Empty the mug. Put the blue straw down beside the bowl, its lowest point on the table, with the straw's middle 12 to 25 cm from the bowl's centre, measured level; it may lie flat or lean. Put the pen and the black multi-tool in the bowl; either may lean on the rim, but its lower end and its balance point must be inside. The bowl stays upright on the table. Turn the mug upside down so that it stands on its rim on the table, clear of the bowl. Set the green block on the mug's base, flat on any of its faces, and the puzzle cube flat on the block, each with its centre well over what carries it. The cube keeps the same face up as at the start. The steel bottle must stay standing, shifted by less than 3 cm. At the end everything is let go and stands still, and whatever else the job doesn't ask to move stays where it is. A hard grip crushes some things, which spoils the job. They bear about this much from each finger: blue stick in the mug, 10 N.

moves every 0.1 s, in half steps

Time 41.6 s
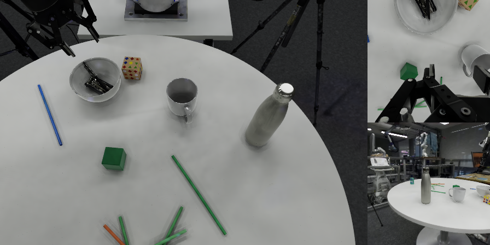C562 R447609359530595492583478552061e471500467

R580534444529508521500e527514420
R587538446528508522500e527520420
R593542452523508523500e532524424
R598544455521508522500e535526429
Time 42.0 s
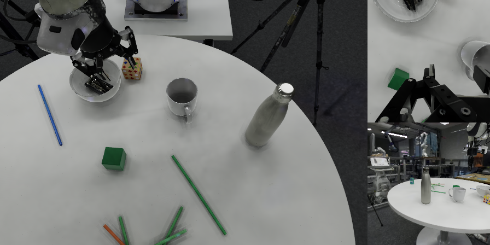C562 R469619347513598512589483543061e478505449

R594544463518508522500e532528434
R593544469514508520500e528530439
R595544475511508519500e529530448
R592542482510508518500e530530452
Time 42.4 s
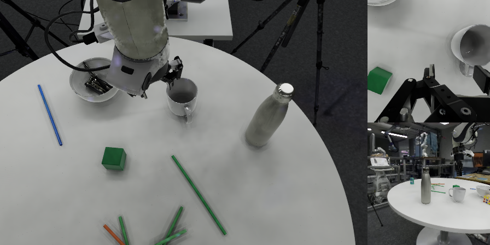C562 R488628342502598521592490537061e484510437

R583538486509506516500e526530457
R574532490505506514500e523526467
R561526494502504510500e519522475
R551520496501504509500e516516481
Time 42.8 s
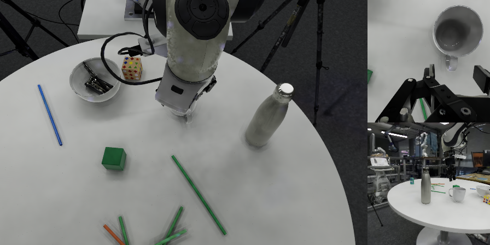C562 R505636340493596526594498533061e489516430

R535516497502504506500e511514485
R519508499e506508491
R504500499e500502497
R499496498
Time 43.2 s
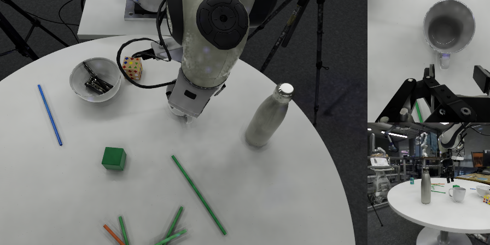C562 R509638340492596527595499532061e491518428

hold
hold
hold
hold
hold
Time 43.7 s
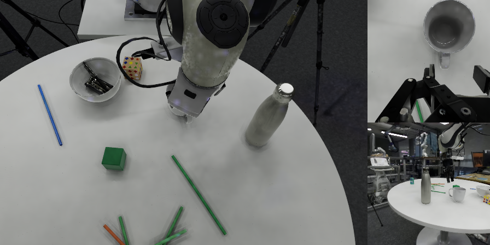C562 R509638340492596526595499532061e491518427

hold
R499524496500502500485
R499548488500504500485
R499572488498504501478
